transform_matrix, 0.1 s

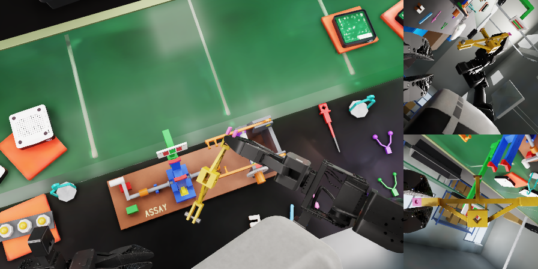R 363 -96 310, 75 65 -12, -20 40 90, 14. L 196 141 225, -14 -97 21, -68 25 69, 23. Camera 153 38 1142, 28 -9 -96, -32 -95 0
right matrix: -0.635 -0.200 0.746 0.363 0.643 0.398 0.654 -0.096 -0.428 0.895 -0.124 0.310; gripper: 0.014
left matrix: 0.715 -0.684 -0.145 0.196 0.041 0.248 -0.968 0.141 0.698 0.686 0.205 0.225; gripper: 0.023

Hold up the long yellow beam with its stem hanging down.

right matrix: -0.541 0.012 0.841 0.364 0.771 0.407 0.490 -0.172 -0.337 0.913 -0.229 0.303; gripper: 0.000
left matrix: 0.715 -0.684 -0.144 0.196 0.041 0.246 -0.968 0.141 0.698 0.686 0.204 0.225
